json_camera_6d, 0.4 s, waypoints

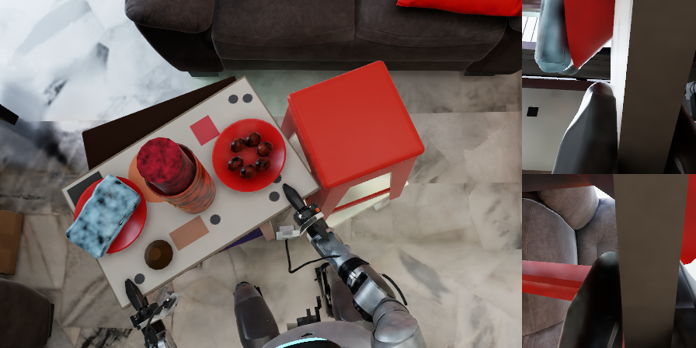R 61 34 1114, -59 -78 22, -7 -22 -97, 12. L -302 254 1089, -51 -83 22, 7 22 97, 12. Camera 1852, -6 -22 -97
{"right": {"position": [0.061, 0.034, 1.114], "rotation": [-0.807, 0.585, -0.079, -0.067, -0.224, -0.972], "gripper": 0.012}, "left": {"position": [-0.302, 0.254, 1.089], "rotation": [0.860, -0.507, 0.054, 0.066, 0.215, 0.974], "gripper": 0.012}}

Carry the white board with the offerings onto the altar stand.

{"right": {"position": [0.048, 0.044, 1.116], "rotation": [-0.784, 0.614, -0.087, -0.079, -0.238, -0.968], "gripper": 0.000}, "left": {"position": [-0.310, 0.267, 1.090], "rotation": [0.840, -0.538, 0.065, 0.078, 0.239, 0.968], "gripper": 0.000}}
